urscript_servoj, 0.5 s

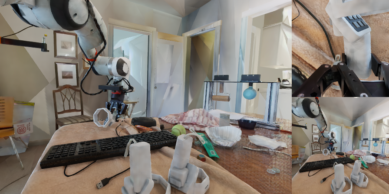R joints 22 57 11 -65 -8 106 11, 603 352 44, -23 -9 -97, -36 93 1, 44. Camera 186 -389 246, 65 75 -9, 76 -65 2
servoj([0.3890, 0.9882, 0.1941, -1.1371, -0.1357, 1.8458, 0.2006])
rq_move(128)

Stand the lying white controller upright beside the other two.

servoj([0.3786, 0.9090, 0.1984, -1.2341, -0.1315, 1.8333, 0.1972])
rq_move(244)
